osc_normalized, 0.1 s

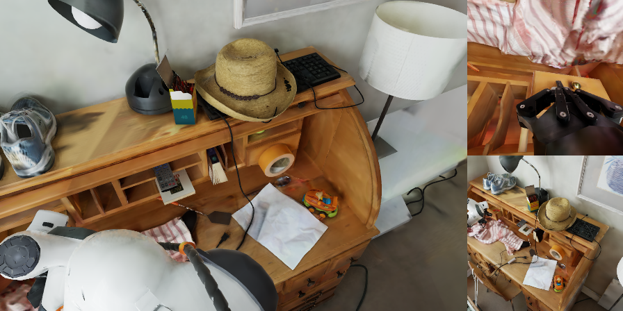R 630 429 206, 52 19 -83, -32 95 2, 0. Camera 117 89 993, 64 -21 -74, -32 -95 -1

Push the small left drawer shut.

[0.051, 0.006, 0.000, 0.002, -0.017, 0.000, 0.99]
